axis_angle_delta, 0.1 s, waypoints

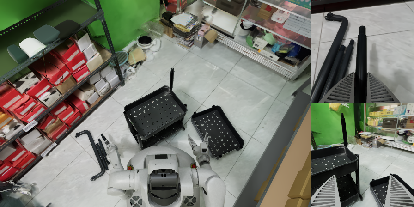R 338 -267 529, 93 -1 -38, -2 -100 0, 119. L 408 477 130, 43 34 -84, 60 -80 -3, 25. Camera -138 21 1786, 52 1 -85, -3 -100 -3

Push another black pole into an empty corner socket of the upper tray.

left position: 2.6 -4.0 11.6; rotation: 0.70 -0.35 -0.62 23.9; gripper: 0.0
